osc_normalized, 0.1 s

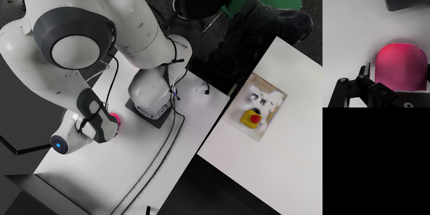R -111 -266 22, 7 30 -95, 96 -27 -2, 88. Camera 89 -130 954, -4 6 -100, 83 56 0

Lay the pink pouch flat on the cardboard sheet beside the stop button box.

[0.000, 0.001, -0.008, 0.000, 0.000, 0.000, -0.99]
